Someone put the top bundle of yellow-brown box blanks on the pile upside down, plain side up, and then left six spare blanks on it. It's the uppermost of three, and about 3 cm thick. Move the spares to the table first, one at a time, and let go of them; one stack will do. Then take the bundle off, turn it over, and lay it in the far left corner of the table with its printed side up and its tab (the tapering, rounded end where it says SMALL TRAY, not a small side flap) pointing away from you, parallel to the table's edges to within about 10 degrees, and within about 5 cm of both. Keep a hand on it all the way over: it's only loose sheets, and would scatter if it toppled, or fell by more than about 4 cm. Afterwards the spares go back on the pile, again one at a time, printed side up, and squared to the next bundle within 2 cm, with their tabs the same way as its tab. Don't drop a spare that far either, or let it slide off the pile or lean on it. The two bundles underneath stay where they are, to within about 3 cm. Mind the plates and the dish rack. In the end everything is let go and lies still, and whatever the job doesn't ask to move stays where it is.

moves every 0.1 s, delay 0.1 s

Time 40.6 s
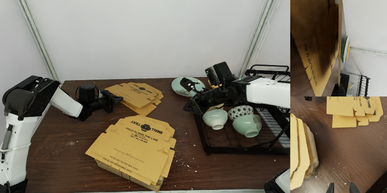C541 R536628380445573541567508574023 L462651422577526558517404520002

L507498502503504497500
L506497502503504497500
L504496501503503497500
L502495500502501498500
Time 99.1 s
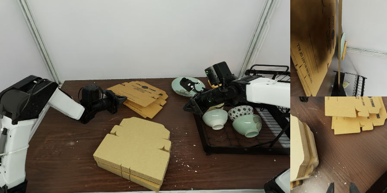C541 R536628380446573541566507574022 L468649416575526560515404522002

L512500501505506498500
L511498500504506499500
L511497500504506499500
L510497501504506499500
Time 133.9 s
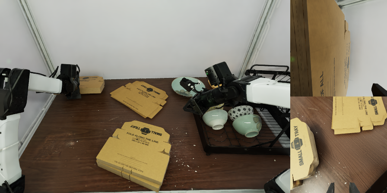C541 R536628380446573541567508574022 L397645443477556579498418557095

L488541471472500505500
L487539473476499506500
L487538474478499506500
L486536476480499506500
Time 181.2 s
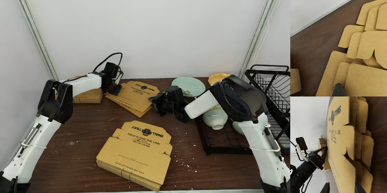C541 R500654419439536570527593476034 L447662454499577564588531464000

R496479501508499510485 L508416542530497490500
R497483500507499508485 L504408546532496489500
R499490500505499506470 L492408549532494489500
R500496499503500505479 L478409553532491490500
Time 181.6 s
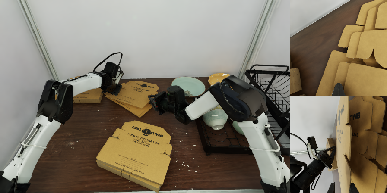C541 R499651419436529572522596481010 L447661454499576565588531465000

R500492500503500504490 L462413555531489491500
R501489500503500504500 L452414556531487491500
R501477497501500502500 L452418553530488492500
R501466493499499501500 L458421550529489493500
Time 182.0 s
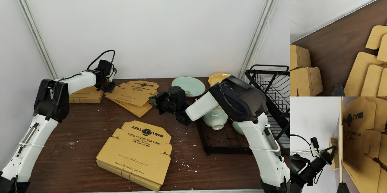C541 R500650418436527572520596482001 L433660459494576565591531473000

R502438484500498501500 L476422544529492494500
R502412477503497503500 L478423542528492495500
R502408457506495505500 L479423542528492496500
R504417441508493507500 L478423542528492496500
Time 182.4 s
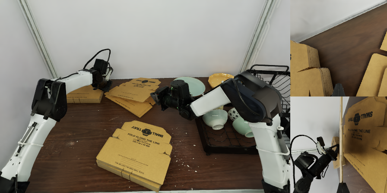C541 R503633414436527572520596482001 L433660460495575566592529473000

R503452423505491505499 L479424541528492496500
R503481414501490502500 L480425540528492496500
R506498415499491500500 L483428537527492497500
R509500418500493500500 L488435532524494497500
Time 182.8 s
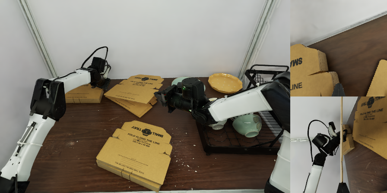C541 R506626388429527565522596483001 L428655464492571570593531479000

R512494423502496502500 L499443525521497497500
R514490426503499503500 L517450519518502495500
R512484429505500506500 L524460515515504495500
R511480432506501508500 L525474511511505496500
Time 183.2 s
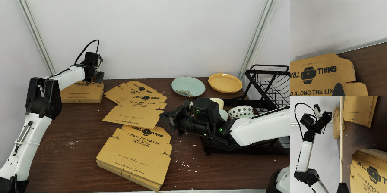C541 R510628361424529559524596485001 L421644469487562577594533489000

R506484438505499509500 L521489507507504497500
R502489444504498509500 L513500504504503498500
R500503458502498504499 L504505503
R500515468500497500499 L498508502
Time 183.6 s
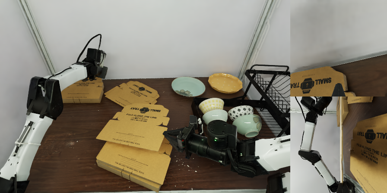C541 R510628340419524553522597489001 L427638471491556583594531489000

R501510485 L497512499
R501501495 L497513498497500500500
R499494501501502504499 L498514497496500501500
R498492501501502504499 L498510498497500501500
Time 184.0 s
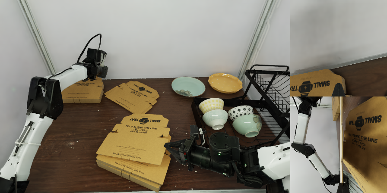C541 R511632336419527551525596489001 L428639471493555583594531488000

R497493500501502504499 L497509498
R498494500501502503499 L497509498
R498495500 L497509498
R499497501 L498508498
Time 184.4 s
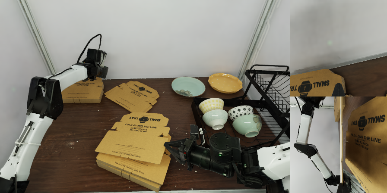C541 R511630336418524553522597489001 L428639471493556583594531488000

R499498501 L498507498
L498507499
L498506499
L498505499
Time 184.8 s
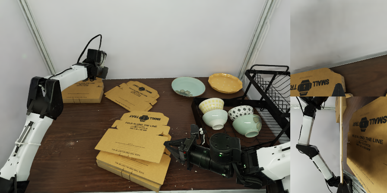C541 R511630336419523553521597489001 L428640470492556582594531487000

L498504500
L499503500
hold
hold
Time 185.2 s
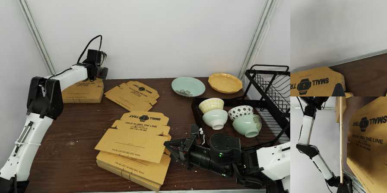C541 R511630336419523553521597490001 L428641470492557582594531487000

R503502495501499501499
R507505490501499503499
R506509491501499503499
R505511495
R502511500500500500499
R502513501499500498499
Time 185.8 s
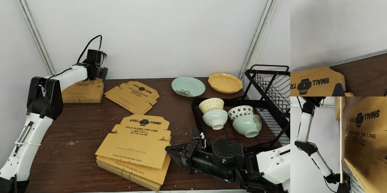C541 R512634333418523552521597490001 L427641470492557582594531487000

R504519500497500493515
R505525499495500488515
R506530499493500481529
R506534499491500476518
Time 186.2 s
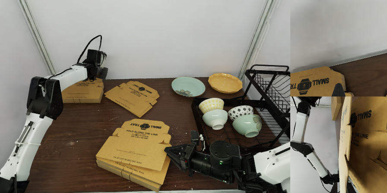C541 R513639333420531551528595487020 L427641470492557582594531487000

R505527499491500475519
R505523499491500476509
R508524498490499475506
R510524497490499475500
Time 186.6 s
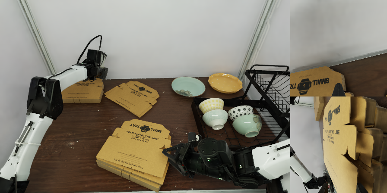C541 R512644333428549549546587481039 L427641470492557582594531487000

R511521497490499476500
R510519497490500477500
R509515498491500481500
R508511499493500484500
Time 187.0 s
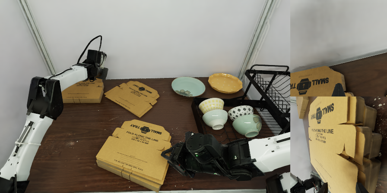C541 R512646333437564545560576477039 L427641470492557581594531487000

R511507498495500490500 L500498501
R512502499496501494500
R515499498497501496500
R518496496497501497500
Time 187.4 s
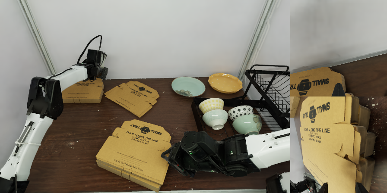C541 R513646332441568543564572475039 L428640470492557582594531487000

R518487496499501500500
R518481495500500503500
R516489496
R514500498
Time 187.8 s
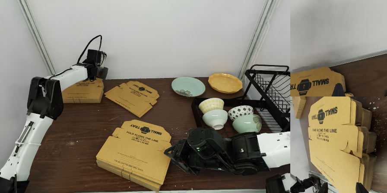C541 R515638331436563545559577476039 L428641470492557582594531487000

R512511499498501495500
R512516499497501493500
R511515498497501494500
R511515499497501494500
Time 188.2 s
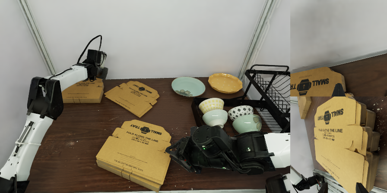C541 R516638331436563545559577476039 L428641470492557582594531487000

R509512499498500495500
R506508499499500496500
R503504500
hold
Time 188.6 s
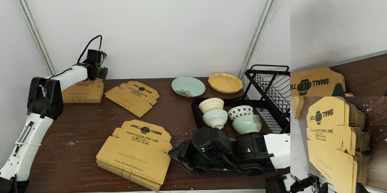C541 R518641331439566544563574475039 L428641470492557582594531487000

hold
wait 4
R493490513500498501500 L509504492498501500500
R488481526501496502500 L519508485496502501500
R477466554504499508500 L532514475492505502500
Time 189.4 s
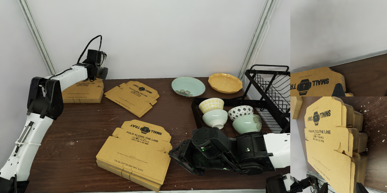C541 R519642334441568543564572473039 L427642470492558581594531487000

R465449572509501515500 L542516468490507502500
R460448585513504521500 L553512463489510502500
R460451591516507524500 L555507462489511502500
R465463590515509523500 L544508470490509501500
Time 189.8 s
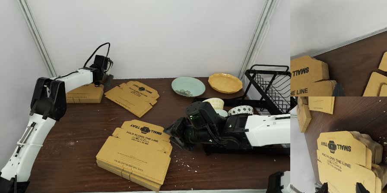C541 R514636358440561551555578470039 L439652462495567574591533476000

R468470590514511521500 L533512479491507501500
R469475588513510519500 L520513488493505500500
R470478586511510517500 L515515496495504499500
R468475588512507517500 L511520496496504499500
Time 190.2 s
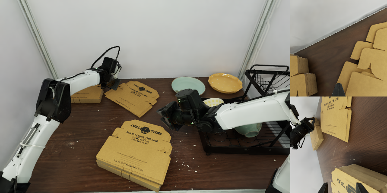C541 R508640384442553562543585468039 L446654458497571571589534470000

R467471589514506517500 L509521495496503499500
R470485580514504515496 L509516494497503498500
R475503569512503513500 L509511495498503498500
R482525542507501508500 L509511495498503498500
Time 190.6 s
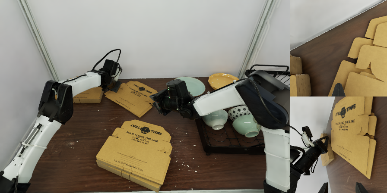C541 R501644409443543570533590472036 L446658458497572569589533469000

R486536524504500505500 L509513495498503498500
R489526510503499504500 L508514495499503498500
R488512508504499504500 L508516494499502499500
R488492508506499506500 L508517493499502499500
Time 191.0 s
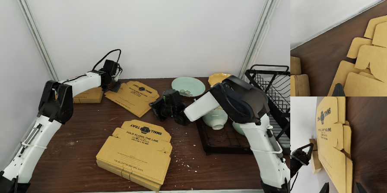C541 R501662413445548569535588467036 L446660457497573568589533468000

R488482509506499506500 L508511494
R489483507505499505500 L507509496
R490483507505499505500 L507508495
R490483507505499505500 L507505495
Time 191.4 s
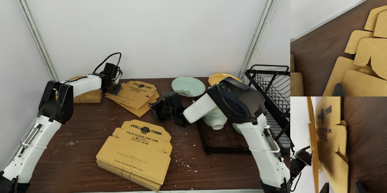C541 R501662413445546569535588469036 L446662457497573569589533469000

R490483507505499505500 L506505494
R491484506504500504500 L506505492498502499500
R493486504503500503500 L506505492497502499500
R495492501 L506505492497503499500
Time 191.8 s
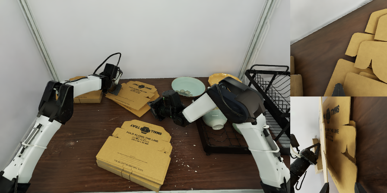C541 R499659415443542571532590472036 L446663458497571570589533469000

R498496500 L505505492497502499500
L505505492497502499500
L504504492497502499500
L504504492497502500500
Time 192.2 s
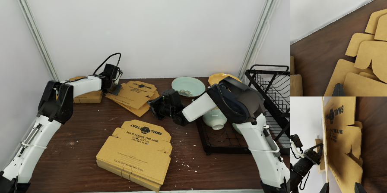C541 R499659415443542571531591472036 L446663458498571571589533470000

L504504492496502500500
L504504493496502500500
L503504494496502500500
L503503494497502500500
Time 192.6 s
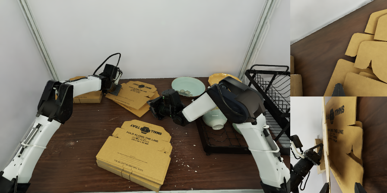C541 R499659415443542571531591472036 L446663458498571571589533469000

L503503495497501500500
L503503496
L502503497
L502503498
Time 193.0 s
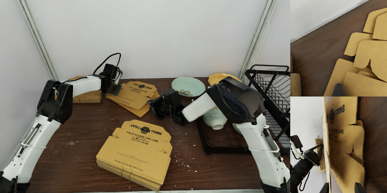C541 R499659415443541571531591472036 L446663457499572569589532468000

L502503498
L501503498
L501503498
L501503499
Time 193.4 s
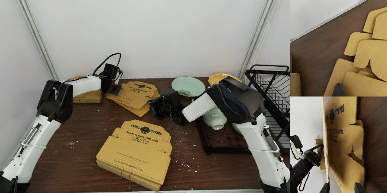C541 R499659415443541571531591472036 L446663457499572569589532468000

L501502499
L501502499
L501502500
L500502500
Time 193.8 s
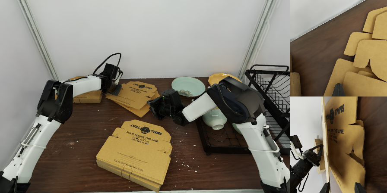C541 R499659415443542571531591472036 L447663456499573569589532468000

L500502500
L500502501
L500502501
L500502501
L500502501
R501493499500500500508 L500502501
R501488498500500500508 L500502501
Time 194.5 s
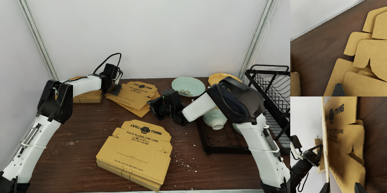C541 R499659415443542571532590471038 L447663456499573568589532468000

R499486501499500500511
R496485504500500500506
R492490509 L500502501
R490496511
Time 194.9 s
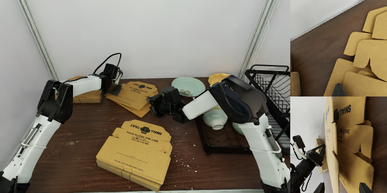C541 R498655417443542571531591472048 L447663456499573569589532468000

R490501511
R490509510
R493519507496500497500 L501492505502500500500
R496528504495500496500 L502482509503500499500
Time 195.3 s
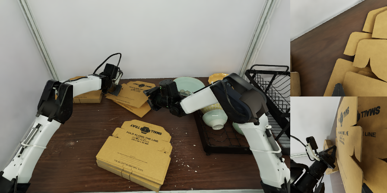C541 R494646421442537572528593476048 L447663456499573568589532468000

R497522502498500499500 L503473512506500498500
R496510502501499502500 L503466515509500497500
R496501501504499506493 L503455520513499496500
R497495501507499509493 L502445524516498494500
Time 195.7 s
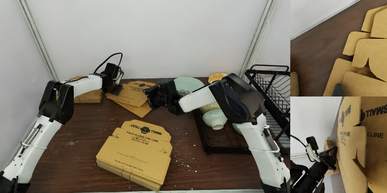C541 R493646422441536573528593476047 L448662456499574567589532466000

R500498500507500509483 L503434528519498493500
R503506498506500509487 L501426531522497493500
R507520495503500506476 L494421534524495492500
R508529494501500503483 L488417536525494492500
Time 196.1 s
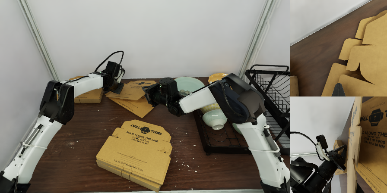C541 R492641423438524575519597484025 L451659457502572569589531466000

R508532495499500502475 L474422538524492493500
R508534495498500500485 L460424540523490494500
R509529495498500500494 L446426541522488494500
R508514496 L431430542520486495500
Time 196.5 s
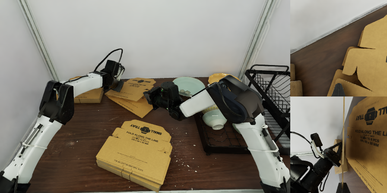C541 R493646421438525574519597483001 L449657460502569572590531469000

R510496492500500501500 L428434539518485496500
R513488487497500499500 L432437536517486497500
R517461478498498499499 L453437530518490497500
R519432474500497501499 L470437525518493497500
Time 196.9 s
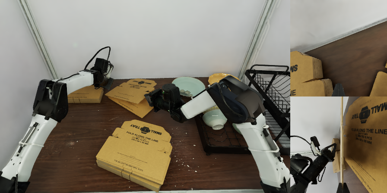C541 R495644418438527574520596481001 L432656465494569572593531478000

R521423457504495504499 L481438522517495497500
R521431442505493504499 L483438521517495497500
R520466425502492502499 L484439521517495498500
R515501415498490499499 L484439521517495498500
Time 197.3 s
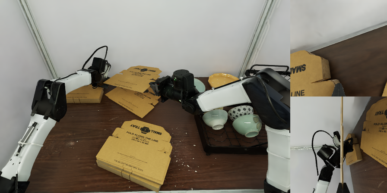C541 R502616404433517572514598489001 L431656465494569573593531479000

R514527411495491495499 L486440520517496498500
R516534414495492495499 L487442519516496498500
R520526419496495496499 L489449515514497498500
R524517423498499498499 L494464511510498499500
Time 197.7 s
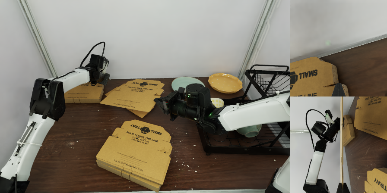C541 R505622374425525562521597486001 L427645469492561579594531485000

R523507427501501501499 L499486505505499499500
R521506429502502502499 L503507500
R516513435501500502499 L504520497496501501500
R512519442500499502499 L504522496495501501500
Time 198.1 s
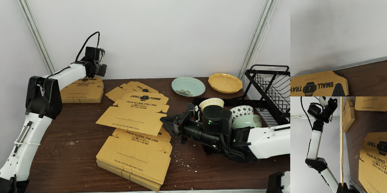C541 R509619348420518557516598491001 L426636471492554584595530490000

R509533457498499497499 L503521496495501501500
R508541468497498494499 L503521496495501501500
R508533486498501494499 L501520496495501501500
R508524497499503496499 L501520496495501501500
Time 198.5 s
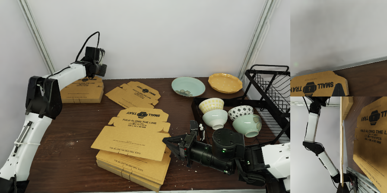C541 R510625333416521550519598491001 L426636471492554584595530490000

R506516503500504497499 L500520497495501501500
R506515503500504498499 L501519497495501501500
R505516503499503497499 L501516497496501501500
R505516503499503497499 L501512498
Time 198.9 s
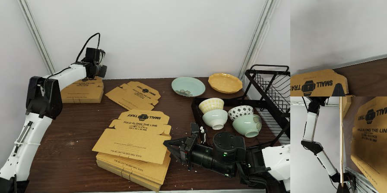C541 R510625334417521552519598491001 L426639471491556582594531489000

R505515502499502497499 L501505499
R504510502
R502503501 L501498501
L501498501
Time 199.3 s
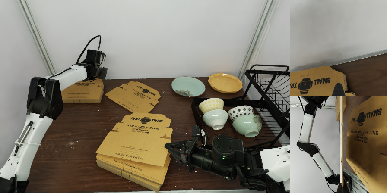C541 R511630334418524553522597490001 L426641470492558581594531488000

L500498501
L500498501
L500498501
L500498501
L500498501
L500498501
L500498501
R498501501501500502499 L500498501
R496501502502500505499 L500497501
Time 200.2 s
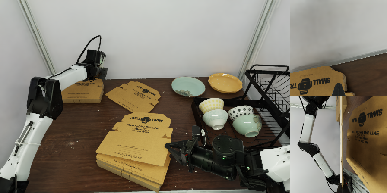C541 R511629334418523553521597490001 L426641470492558581594531487000

R496507501501500504499 L500497501
R498511500501500503499 L501497501
R500511499500500501499 L501497501
R501512500499500499499 L500497501
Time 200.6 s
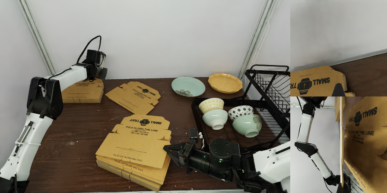C541 R510634334418523553521597490001 L426642470492558581594531487000

R503517500497500493515 L500496501
R505523499495500487515 L500496501
R506528498493500481529 L501496500
R506529497491500477517 L500498500
